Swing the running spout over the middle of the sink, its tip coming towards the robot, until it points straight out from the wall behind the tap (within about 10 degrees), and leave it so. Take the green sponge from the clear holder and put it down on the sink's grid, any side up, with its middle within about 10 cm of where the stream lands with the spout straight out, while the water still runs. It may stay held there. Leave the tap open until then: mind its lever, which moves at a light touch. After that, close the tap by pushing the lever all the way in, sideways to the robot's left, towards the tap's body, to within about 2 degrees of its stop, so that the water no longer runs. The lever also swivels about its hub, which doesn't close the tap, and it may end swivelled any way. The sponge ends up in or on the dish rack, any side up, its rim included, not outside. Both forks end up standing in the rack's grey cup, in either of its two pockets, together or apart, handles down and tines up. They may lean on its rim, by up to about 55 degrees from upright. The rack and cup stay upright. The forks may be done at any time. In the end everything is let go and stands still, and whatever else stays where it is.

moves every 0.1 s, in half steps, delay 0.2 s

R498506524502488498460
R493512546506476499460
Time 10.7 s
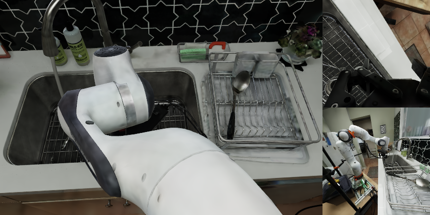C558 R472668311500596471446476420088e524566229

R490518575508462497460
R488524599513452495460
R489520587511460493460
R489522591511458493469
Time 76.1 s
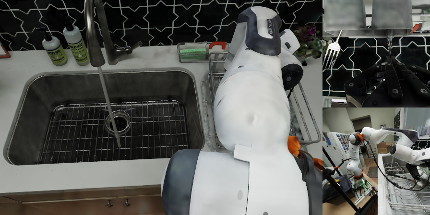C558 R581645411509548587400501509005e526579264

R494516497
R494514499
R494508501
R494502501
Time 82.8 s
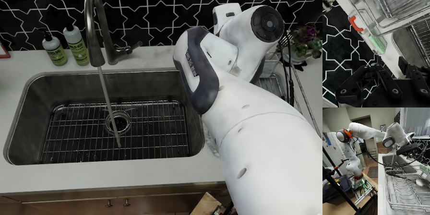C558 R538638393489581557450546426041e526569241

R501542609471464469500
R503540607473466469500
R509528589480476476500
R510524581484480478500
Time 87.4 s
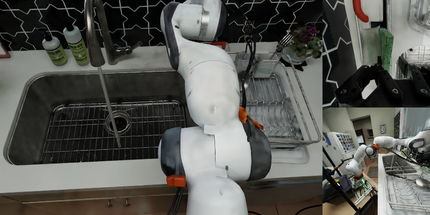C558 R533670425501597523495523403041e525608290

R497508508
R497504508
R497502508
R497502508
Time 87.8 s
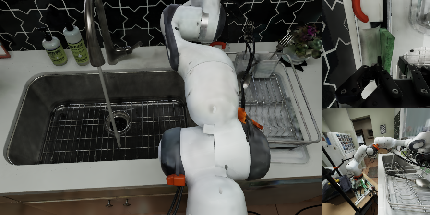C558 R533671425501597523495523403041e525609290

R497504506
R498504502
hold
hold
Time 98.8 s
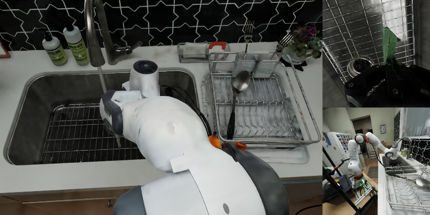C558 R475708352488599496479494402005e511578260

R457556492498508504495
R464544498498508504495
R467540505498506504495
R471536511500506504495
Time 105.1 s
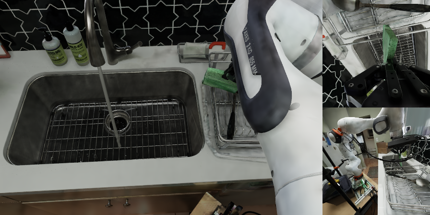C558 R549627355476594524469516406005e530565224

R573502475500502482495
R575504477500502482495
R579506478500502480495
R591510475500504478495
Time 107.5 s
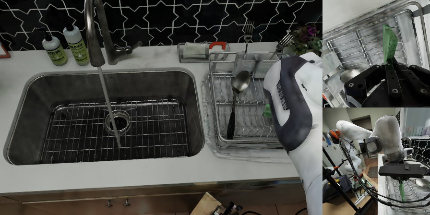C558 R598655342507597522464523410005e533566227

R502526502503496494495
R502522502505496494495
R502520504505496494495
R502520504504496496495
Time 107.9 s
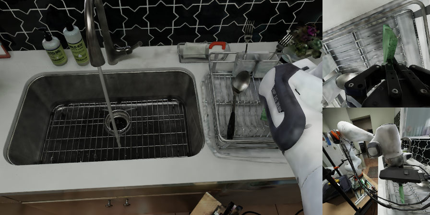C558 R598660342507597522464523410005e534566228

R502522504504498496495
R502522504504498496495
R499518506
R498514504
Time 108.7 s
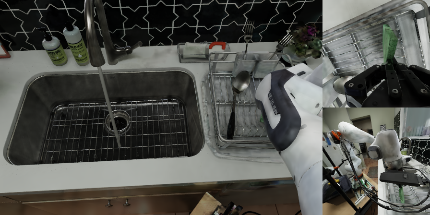C558 R598663342508597522465524410005e534566229

R496506504
R496504502
R496502502
hold
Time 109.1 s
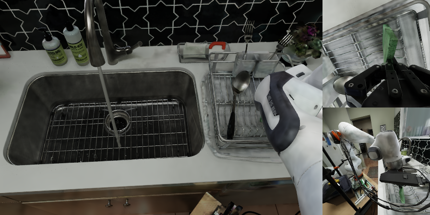C558 R599664342509597524466526410005e534566229

hold
hold
hold
hold
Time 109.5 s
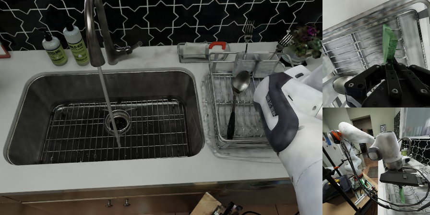C558 R598664342509597524466526410005e534566229

hold
R498498498500500500540
R500498498500500500540
R500498498500500500540
R500498498500500500534
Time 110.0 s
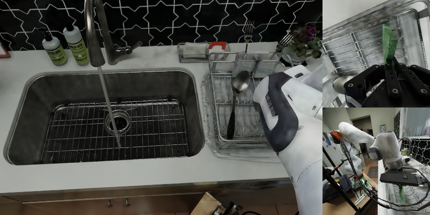C558 R598664343509597524466526410016e534566229

R500498498500500500525
R500498498500500500517
R500498498500500500508
hold
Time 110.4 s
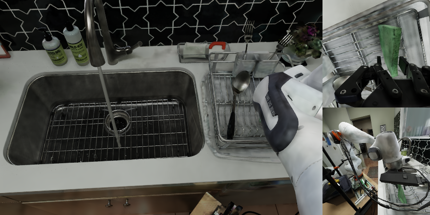C558 R598664343509597524466526410050e534566229

hold
hold
hold
hold
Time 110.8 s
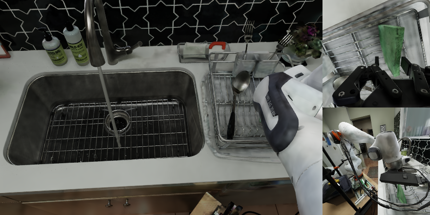C558 R598664343509597524466526410050e534566229

hold
hold
hold
hold
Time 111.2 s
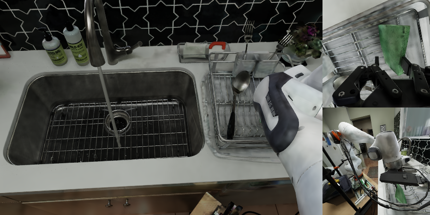C558 R598664342509597524466526410050e533566229

hold
hold
R500464498
R498430496
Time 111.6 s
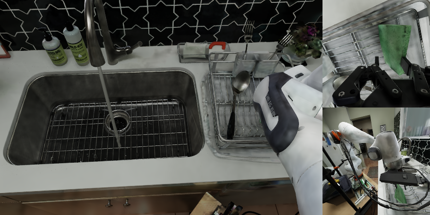C558 R598664342509597524466526410050e533566228

R492388495
R488356497500500502500
R460362516501506510500
R434380538504510519500
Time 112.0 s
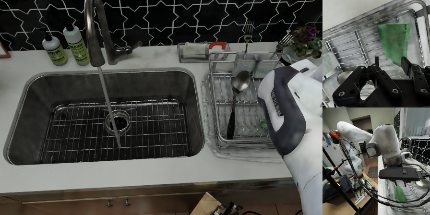C558 R597653342507596526466527410050e533566225

R416428556504514524500
R409470569505514529500
R412498574503514528500
R440508558500512522500
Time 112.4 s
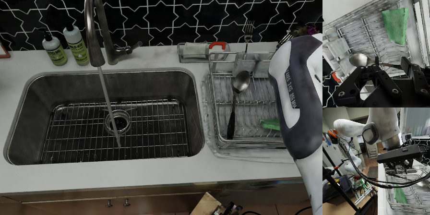C558 R586637346498595530461527412050e531565221

R444512559500512522500
R439510562502512524500
R429508569503514526500
R444506559502512520500
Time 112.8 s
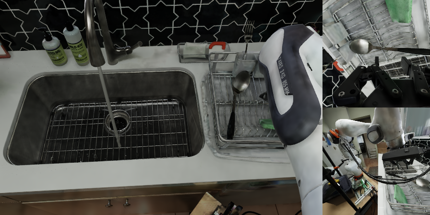C558 R576638353488594533455525414050e531566223

R441506562502512520500
R437506568504514520500
R428508575506514525500
R445508565504512519500
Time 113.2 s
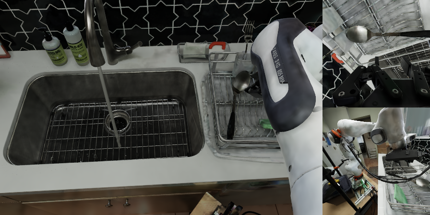C558 R566639359479591536449521417050e531566226

R445510567504514519500
R441510570504516519500
R428510577506516523500
R443510565504514517500
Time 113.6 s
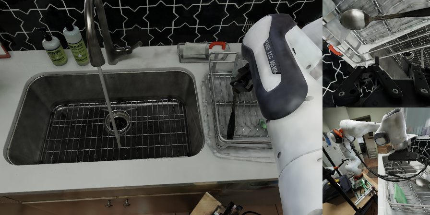C558 R557639365471587540444518419050e531566229

R441514566504514517500
R439514568504516519500
R426514573506516523500
R444514561502514516500
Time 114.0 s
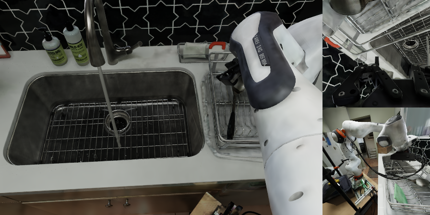C558 R546640373463581545438515423050e530567232

R440518560502514516500
R435518564504516519500
R425516571506518523500
R442518558502514516500
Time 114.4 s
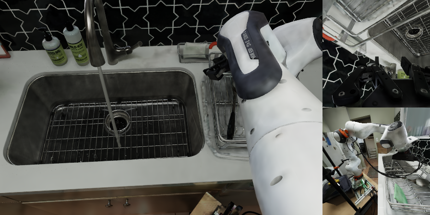C558 R537641378459577549434511426050e529567235

R438522556502514516500
R436520560502516518500
R425520567504518520500
R440520556503514514500
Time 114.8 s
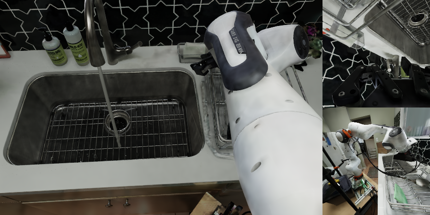C558 R528642385454571553429507430050e528568239

R436522558503514514500
R432520561502516516500
R423520569504516520500
R440518560503514514500
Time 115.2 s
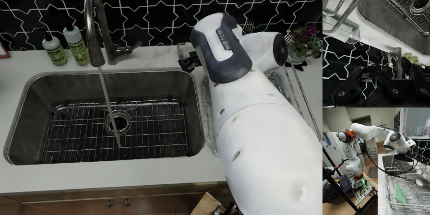C558 R518644390451566558425502434050e526569242

R437522562503512514500
R433522566505514515500
R423524571506516517500
R438522560505512513500
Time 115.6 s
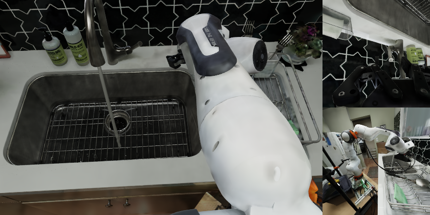C558 R508645396449560562421496439050e524570246

R436526560505512511500
R440522560505512513500
R440520560507512513500
R442522558505510511500
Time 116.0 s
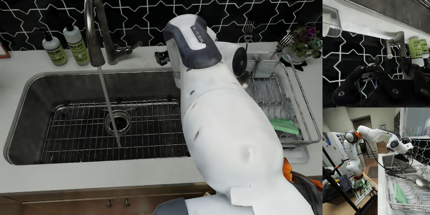C558 R498647401448554566418491444050e522572251

R457522550503508506500e473526546
R463520545504508504500e474524542
R470518541504508504500
R472516539504508502500
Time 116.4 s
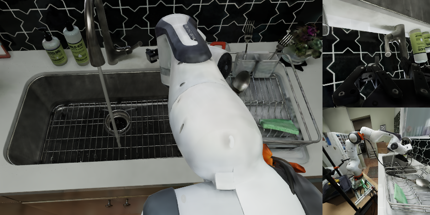C558 R491648406448550569417487446050e519574255

R476516536502506502500
R478516534502506502500
R480516534502506502500
R481516532502506502500
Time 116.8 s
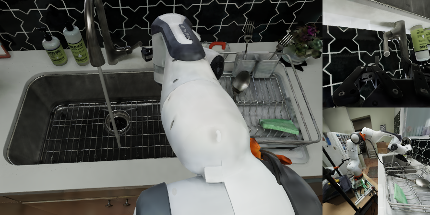C558 R487648408448547571416485448050e518575257

R481516530
R483516526
R487516525
R490514521
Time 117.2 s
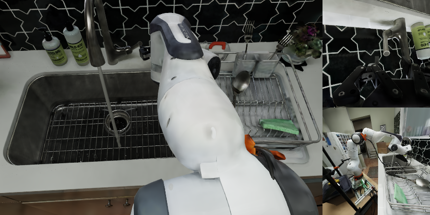C558 R486649409448546572416483449050e517576258

R492514521
R492514519
R492514519
R492514517
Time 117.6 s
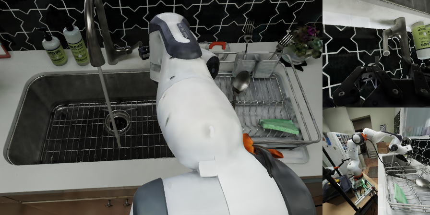C558 R485649410448546572415484449050e517577259

R495512514
R499506508
R504500504
R504496500
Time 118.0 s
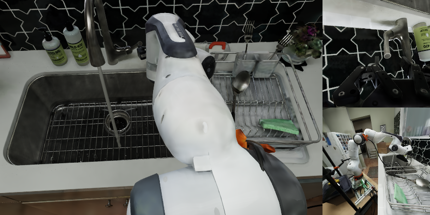C558 R484651412449547572415484450050e516578261

R504494496
R502496496
R501498494
R499498494
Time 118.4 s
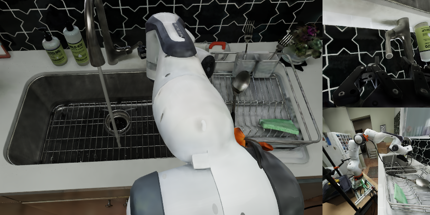C558 R485651413449546573415485450050e515579262

R499498494
R499498494
R499498494
R501498494
R482512514
R466526535
R466526537
R456538556
R451544567
R459538564
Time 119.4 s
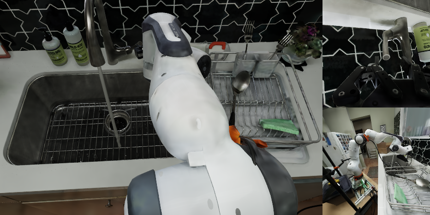C558 R480652414448546572415484449050e514581264

R455528550
R452518533
R454504516
R457498506500506502500
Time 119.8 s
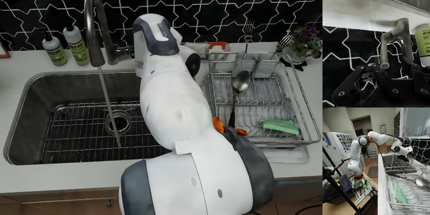C558 R473657420448547572416486448050e511584269

R466496501
R470498499
R474498497
R476498496
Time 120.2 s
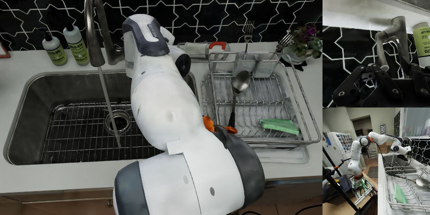C558 R468656419449546573415486450050e509585269

R478498496
R477496494
R477496494
R477496494
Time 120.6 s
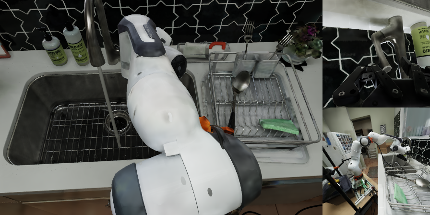C558 R466656418450546573414485450050e508585269

R480498494
R486498497
R486498497
R486498497
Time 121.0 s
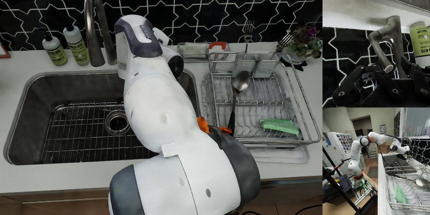C558 R465656418450546573414485451050e508585268

R486498497
R488498497
R488498497
R488498497
R488498497
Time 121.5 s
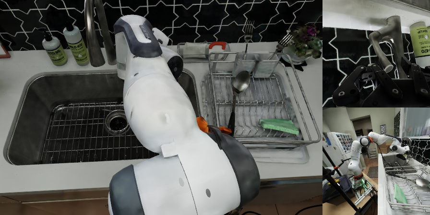C558 R465656418451547574414486451050e508585268

R488498499
R488498499
R488498499
R488498499
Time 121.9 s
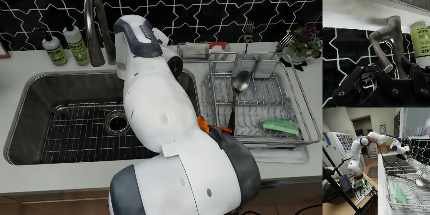C558 R465656418451547574414486452050e508585269

R488498499
R512496501
R536494506
R552482485
R561472470
R571470455
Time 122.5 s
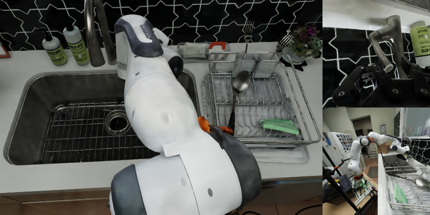C558 R465655418450546573414485451050e509584268

R567474448
R557484455
R552492459
R550498465
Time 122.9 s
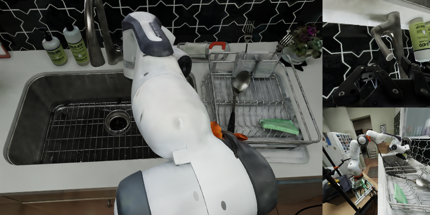C558 R470649413449545574414484451050e511580263

R549502469
R549502473
R549502477
R548502479
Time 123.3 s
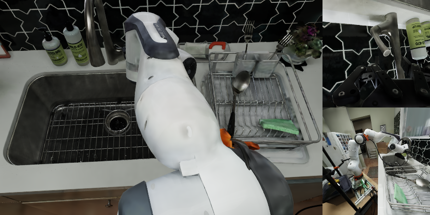C558 R472647409449545573415484450050e513578259

R546502479
R546502481
R544504484
R541506490
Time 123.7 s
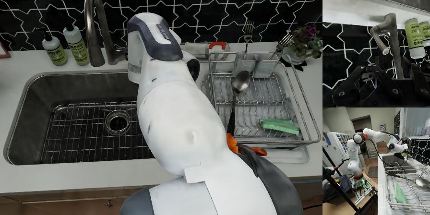C558 R473646407449545573415484450050e514576257

R539508494
R539510496
R536510498
R536510498
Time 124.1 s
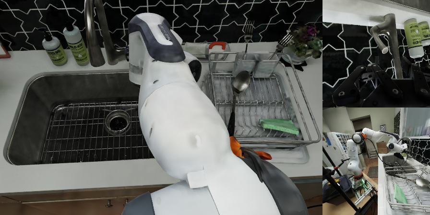C558 R474646406449545573415484450050e514575256

R532508497
R524506498
R510502497
hold
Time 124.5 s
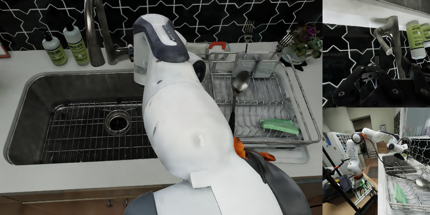C558 R478647406450546573414485450050e515575255

R494500499
R494500499
R494500501
R494500501
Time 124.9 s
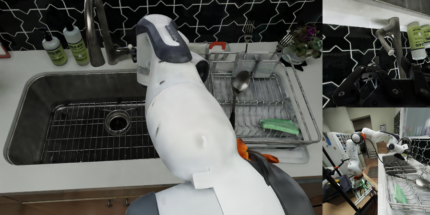C558 R479647406449546573415485450050e515575255

R496500502
hold
hold
hold
hold
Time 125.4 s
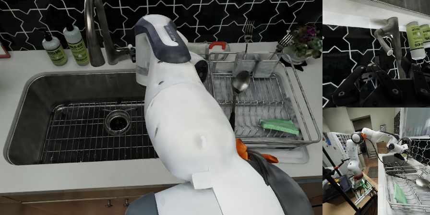C558 R478647405449546573415485450050e515575255

hold
hold
hold
hold
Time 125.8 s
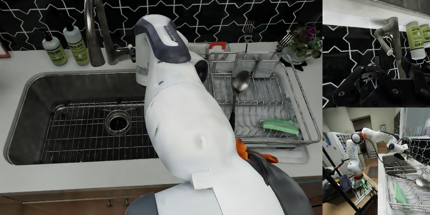C558 R478647405449546573415485450050e515575255

hold
hold
hold
hold
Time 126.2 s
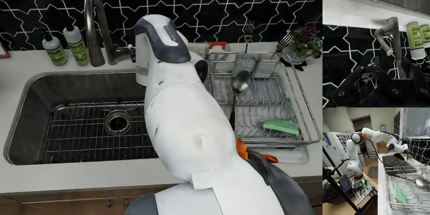C558 R478647405449546573415485450050e515575255

hold
hold
